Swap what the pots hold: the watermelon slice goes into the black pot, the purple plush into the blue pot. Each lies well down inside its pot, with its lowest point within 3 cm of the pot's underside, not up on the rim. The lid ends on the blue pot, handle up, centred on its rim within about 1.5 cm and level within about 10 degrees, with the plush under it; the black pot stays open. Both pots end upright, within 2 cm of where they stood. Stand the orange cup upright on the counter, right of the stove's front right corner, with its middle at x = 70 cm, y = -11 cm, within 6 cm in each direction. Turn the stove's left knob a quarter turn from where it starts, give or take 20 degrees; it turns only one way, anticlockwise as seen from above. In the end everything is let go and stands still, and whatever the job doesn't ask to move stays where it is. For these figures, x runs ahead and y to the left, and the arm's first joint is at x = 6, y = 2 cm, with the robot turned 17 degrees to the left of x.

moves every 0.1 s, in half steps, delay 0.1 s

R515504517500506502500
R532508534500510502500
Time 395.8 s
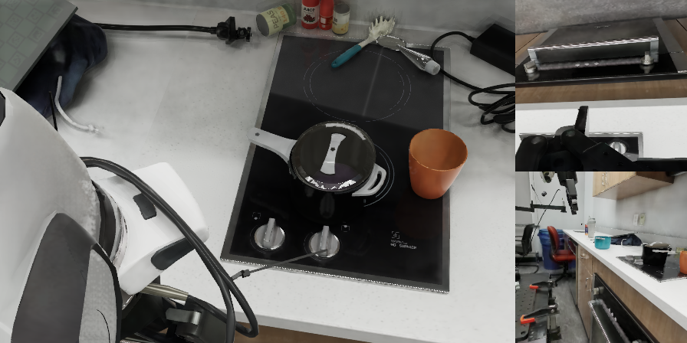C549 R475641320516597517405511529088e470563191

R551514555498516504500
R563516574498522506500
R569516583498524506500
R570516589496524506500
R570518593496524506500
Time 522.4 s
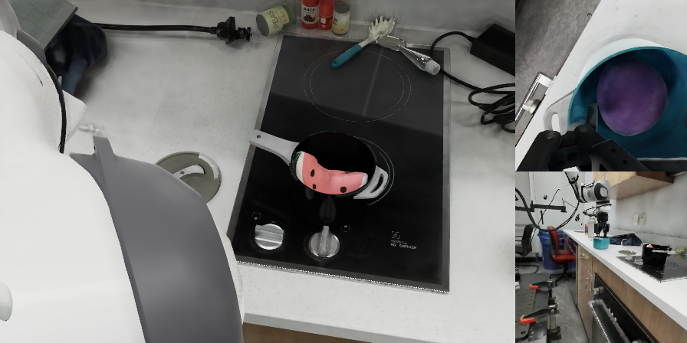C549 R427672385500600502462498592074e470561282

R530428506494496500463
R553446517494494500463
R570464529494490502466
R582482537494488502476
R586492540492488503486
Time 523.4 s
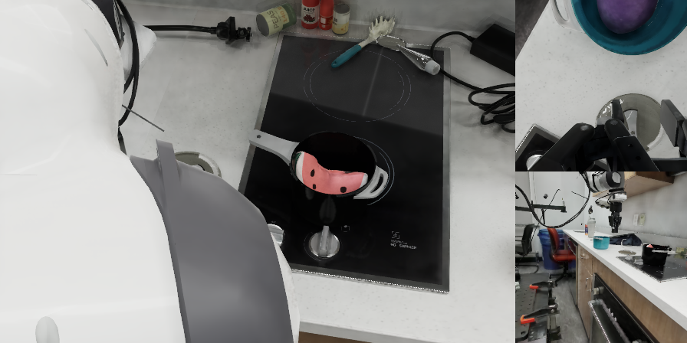C549 R450661396503600503456498590037e476561282

R554508538494488506500
R554514540494488506500
R548518535494488506500
R546518535492488505500
R544518531492490505500
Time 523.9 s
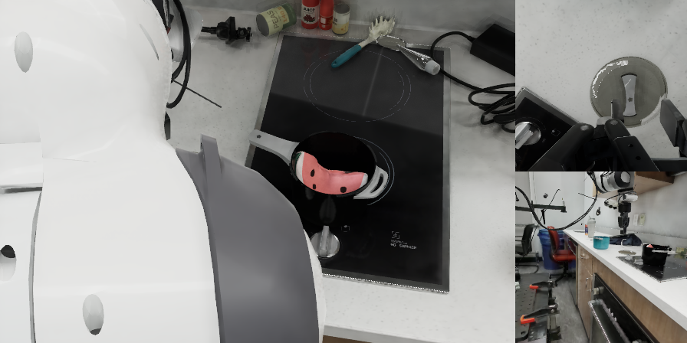C549 R462662403503600503452499588037e478564287

R534516526492490505500
R521522519493492508500
R509526513493492508500
R501528508493494508500
R500528506495494508500
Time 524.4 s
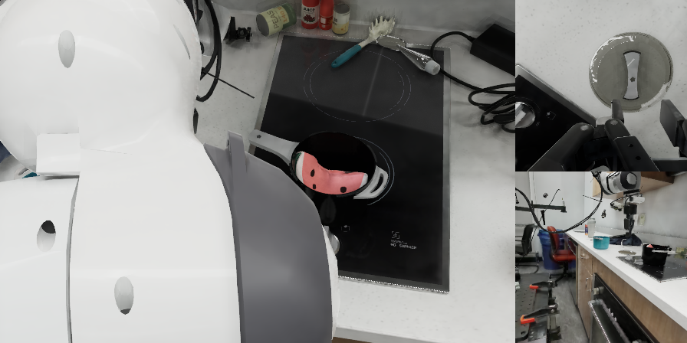C549 R468665406503600502450500587037e480566290

R499526508496494506500
R501526508498494506500
R501526510498494506500
R501522512498496506500
R501518510498496506500
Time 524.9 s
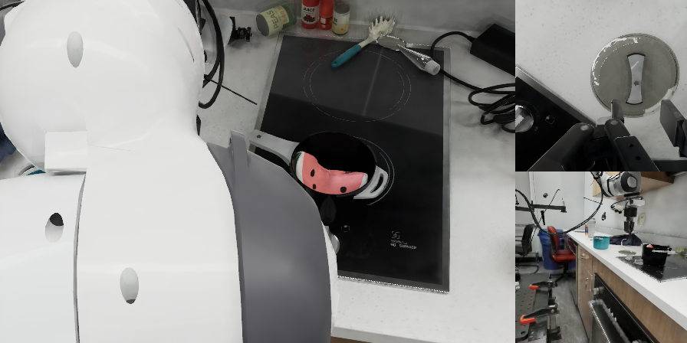C549 R468668406503600500449501586037e480567291

R499512512500496506500
R499510510500496506500
R499508510500496506500
R499508510500496506500
R497508508500496506500
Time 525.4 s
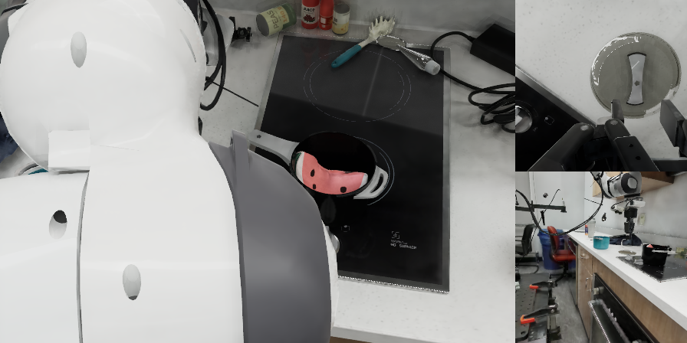C549 R468669407503600500449501586037e480568292

R498506506500496506500
R496504504
R494500502
R494498500
R496498498
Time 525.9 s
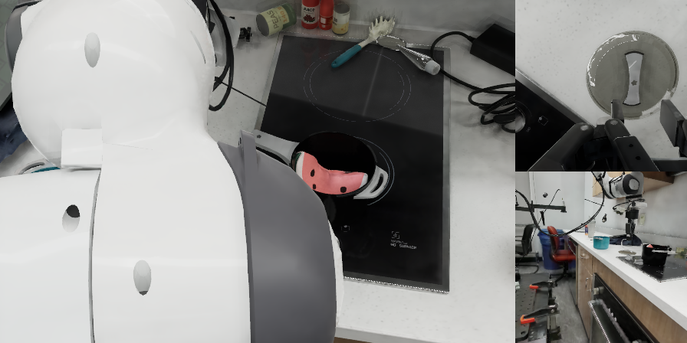C549 R468670408500600500447500585037e481569293

hold
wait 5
R498524500
R496546502
R496546502
R496554500
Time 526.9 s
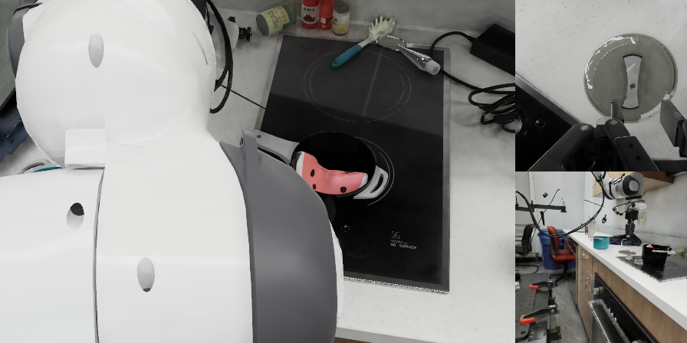C549 R468673408500600500447500585037e481570294

R496554500
R498550498
R498540498
R498534498
R500528498
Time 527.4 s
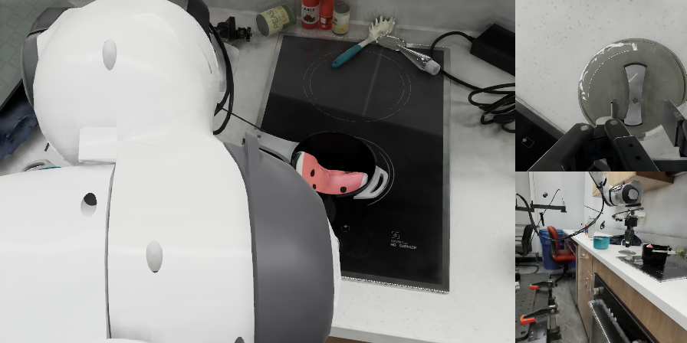C549 R467681408499600500447500585037e481573297

R500524498
R500524496
R500522496
R502522496
R502522494
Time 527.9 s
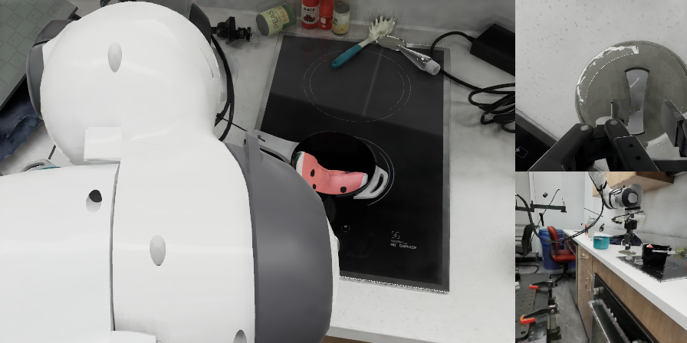C549 R467685409499600500447500585037e481574298

R502518494
R502514494
R502508496
R502506496500502496462
R504504496500502496462
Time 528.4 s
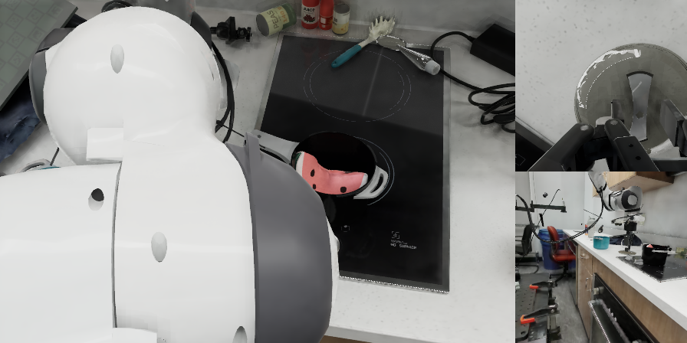C549 R467687408498600500447499585034e481575298

R504502498500502496465
R504502498500502496476
R504502496500502496485
R502504496500502496488
R502504496500502496488
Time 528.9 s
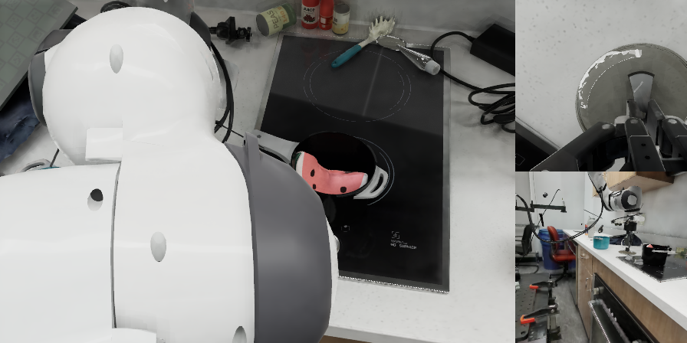C549 R467687408499600500447499585011e481574298

R502504496500500498488
R504504496
R504504496
R504504496
R504504496
R504504496
R504504496
R504504496
R504504496
R504504496
R504504496
R504504496
R504504496
R504480496
R504454496
R504416494
R502380494
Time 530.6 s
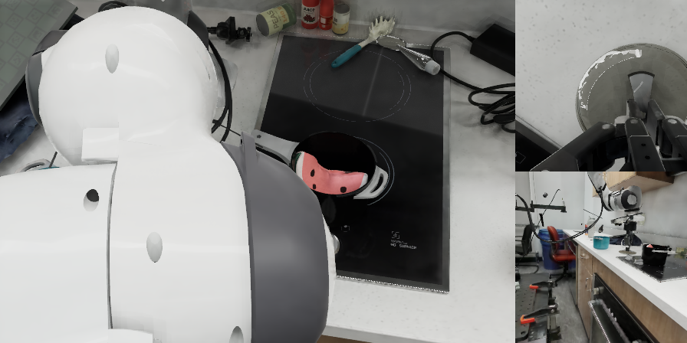C549 R467685409500600501448499585011e480573297

R497356490
R491346487
R464374474
R440408462
R425438455
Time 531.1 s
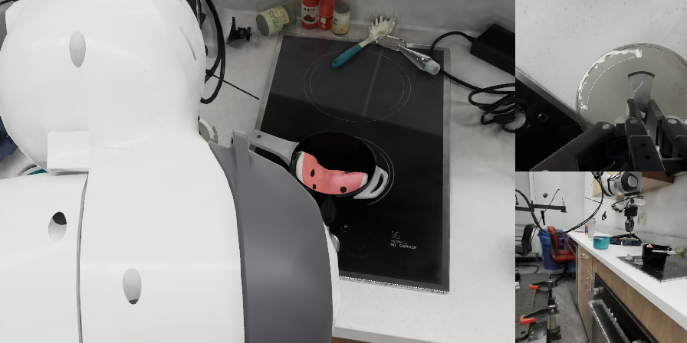C549 R465663407502600502447499585011e479567290

R415462446494500504490
R414474438494502504490
R414478434494502504490
R439480446
R437478448
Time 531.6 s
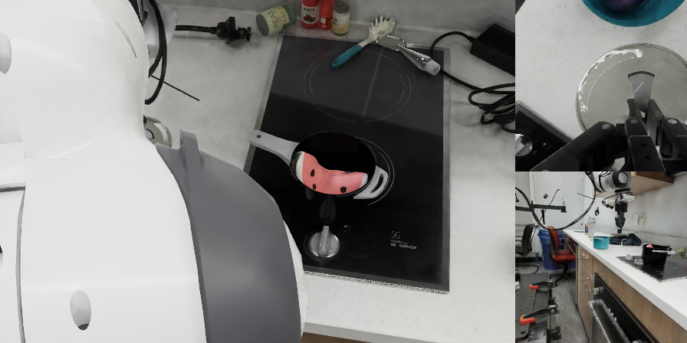C549 R450660399501600501448500585011e476563286

R435480446
R424480443
R437480454
R439482456
R444486460
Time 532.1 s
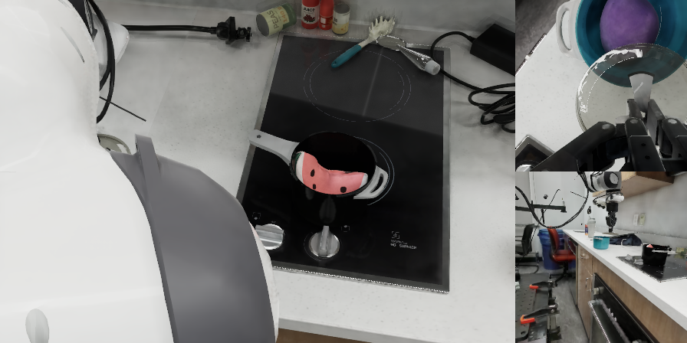C549 R438660391502600499448502585011e473561282

R446488462
R448488465
R454486471
R467492478
R477496484
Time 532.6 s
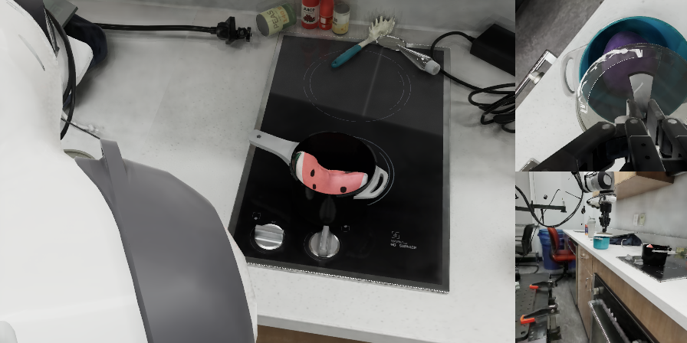C549 R430661386501600499448502585011e471560280

R483500489
R485500491
R484500493
R482500493
R484498495
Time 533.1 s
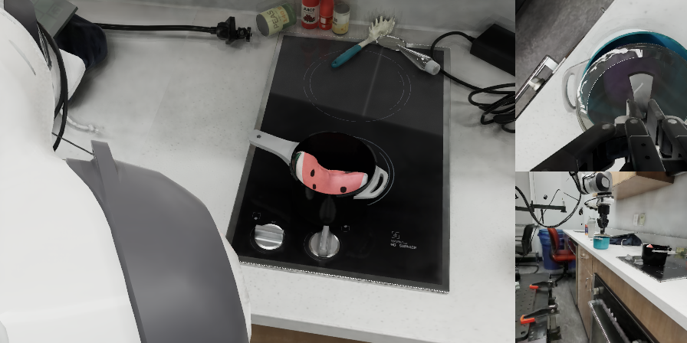C549 R428664384501600499448501585011e471560279

R486494497
R488490499
R490488501
R490486501
R492486501
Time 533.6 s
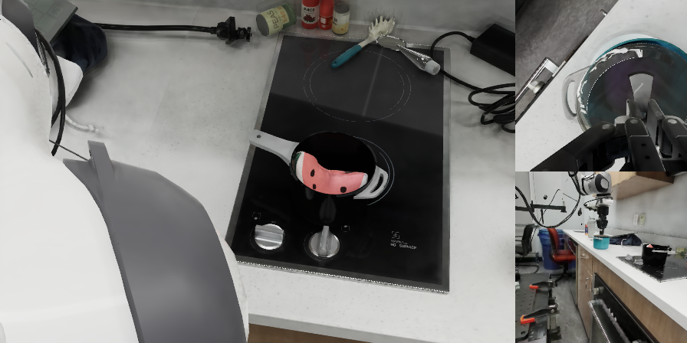C549 R427665384501600499448501585011e471560279

R494488502
R498490502
R502494502
R502498502
hold
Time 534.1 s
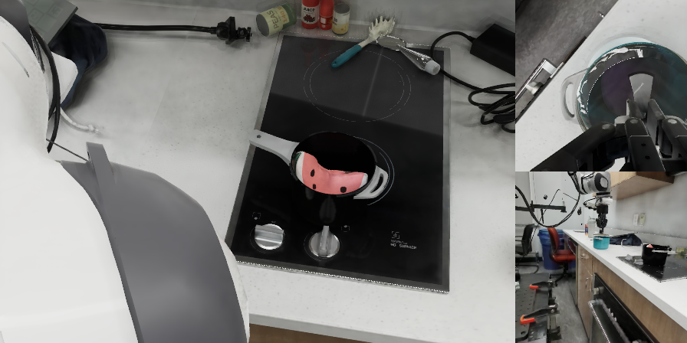C549 R427664384500600500448500585011e471559279

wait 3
R498506502
R498512502
R498518504
R498522504
R498526504
R498522506
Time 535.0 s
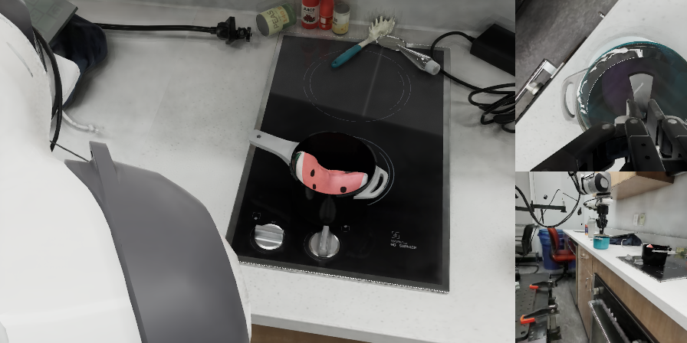C549 R427665384500600499448501585011e471560279

R498518506
R497514508
R497510508
R497510508
R497510508
R497508508
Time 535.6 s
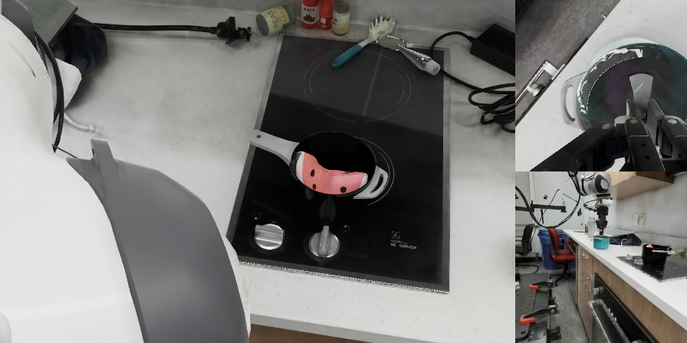C549 R427666384500600499448501585011e471560280

R500506506
R500504504
hold
hold
hold
R502500500500500500527
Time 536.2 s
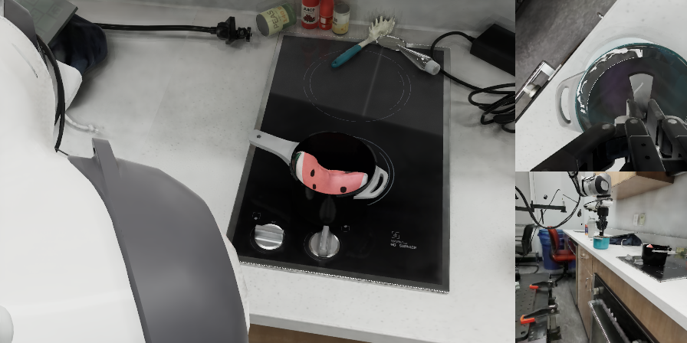C549 R426667384500600500448500585011e471560280

R502500500500498500527
R502500500500498500526
R502500500502500500517
R502500500502498500508
hold
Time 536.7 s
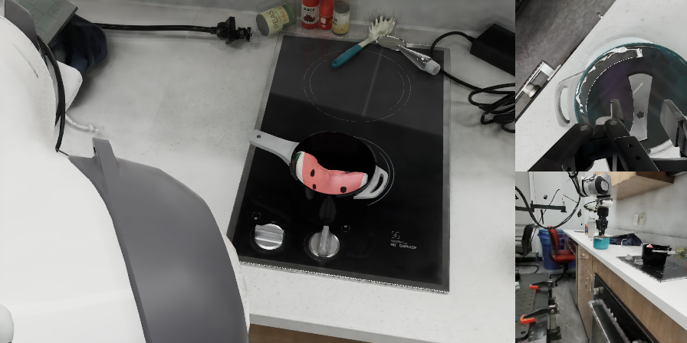C549 R426667385500600500448500586038e471560281

hold
hold
hold
R502500496
R502500496
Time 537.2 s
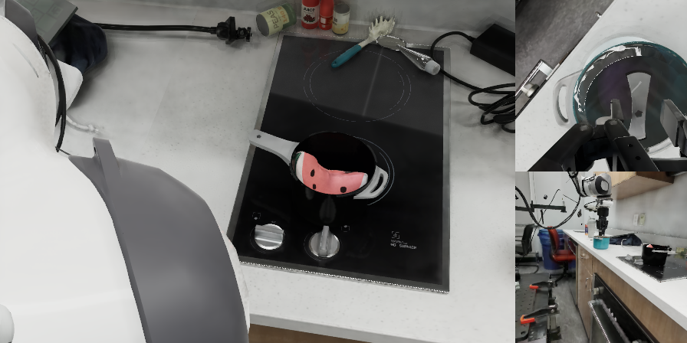C549 R426667385500600500448500585038e471560280

R502500496
R502480496
R502458496
R505430486
R508408472
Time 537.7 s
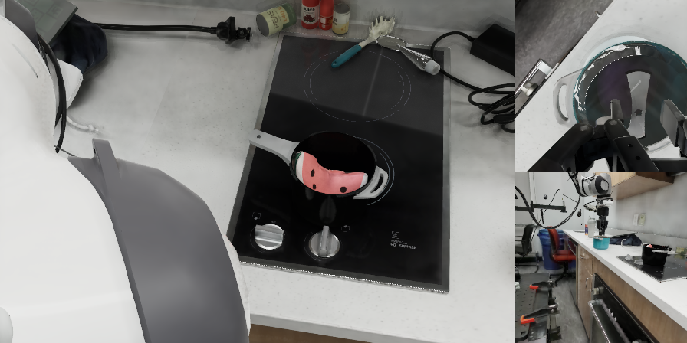C549 R426665385499600502447498585038e471559279

R513408459
R513418449
R511446455
R510472463494502500500
R508490472494502500500
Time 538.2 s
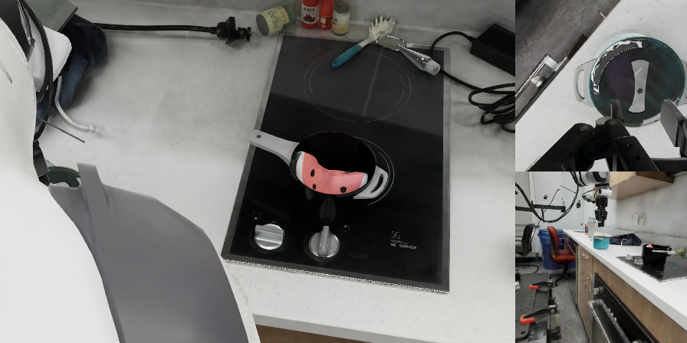C549 R428652381500600503447497585038e472556272

R505496480494502500500
R503496482494502500500
R503494484494502500500
R503492488
R501492492
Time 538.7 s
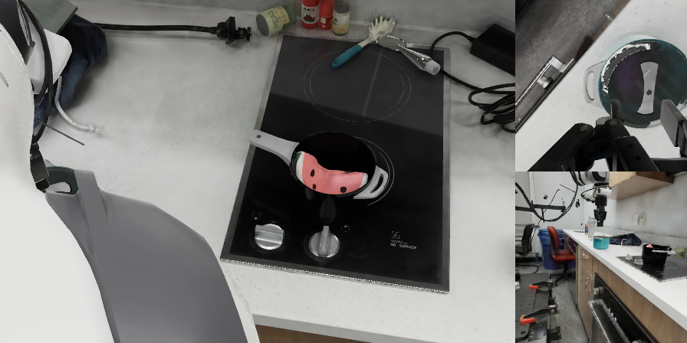C549 R429652379500600501448500585038e472555271

R500494496
R498496498
hold
hold
hold
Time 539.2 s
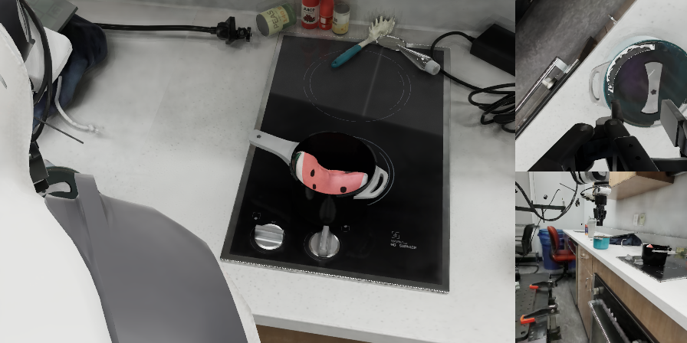C549 R429651378500600500448500585038e472555270

hold
hold
hold
hold
hold
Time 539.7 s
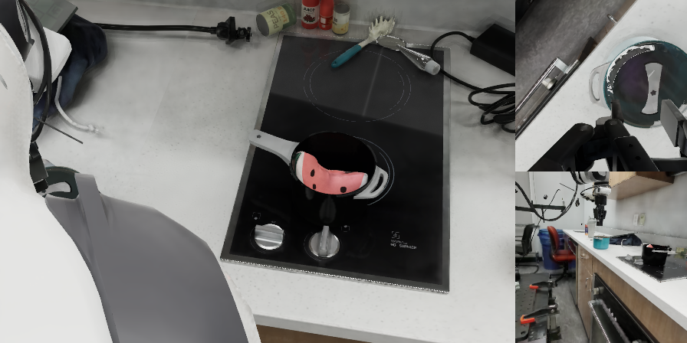C549 R429651378500600500448500585038e473555270

hold
hold
hold
hold
hold
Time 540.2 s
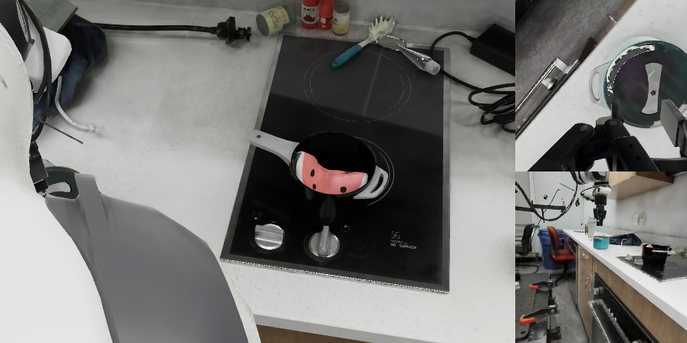C549 R429651378500600500448500585038e473555270

hold
hold
hold
hold
hold
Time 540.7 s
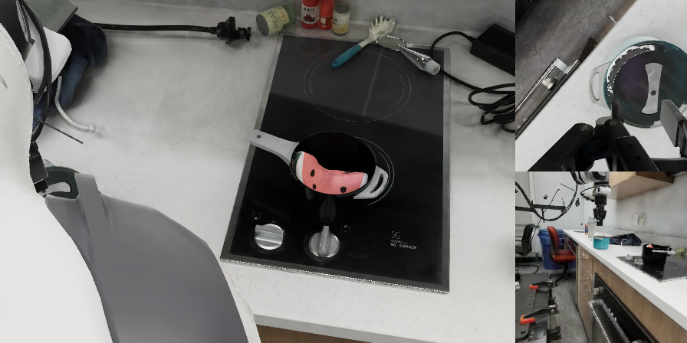C549 R429651378500600500448500585038e473555270

done
